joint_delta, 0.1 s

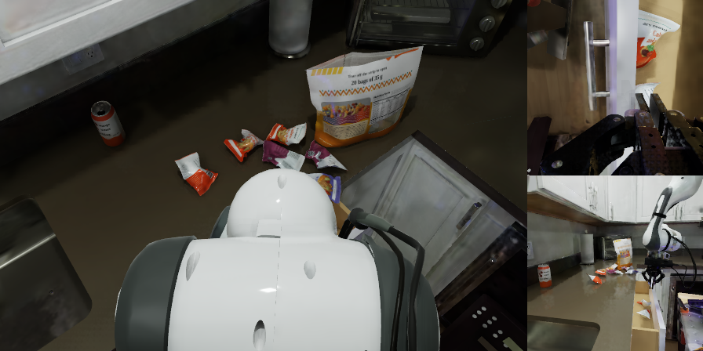R joints -29 0 -3 -167 21 169 29, 288 -193 -11, 7 3 -100, 98 18 7, 10. Camera 1 7 911, 50 -25 -83, -46 -89 0

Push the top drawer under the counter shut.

R485495461510673472262490
